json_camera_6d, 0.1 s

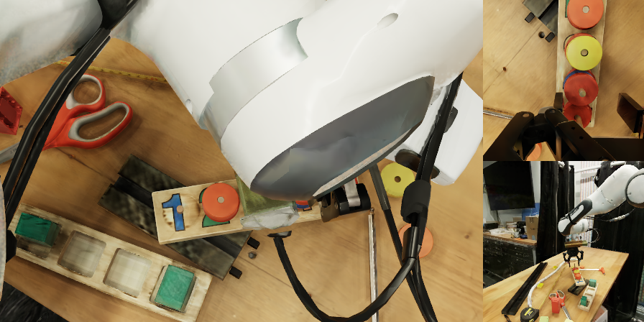R 68 8 626, -10 35 93, -20 -92 32, 54. Camera 677, 0 -27 -96
{"arm": {"position": [0.068, 0.008, 0.626], "rotation": [-0.974, 0.154, -0.167, -0.202, -0.925, 0.323], "gripper": 0.054}}

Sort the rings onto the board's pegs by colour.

{"arm": {"position": [0.062, 0.018, 0.632], "rotation": [-0.982, 0.138, -0.130, -0.175, -0.923, 0.342], "gripper": 0.054}}
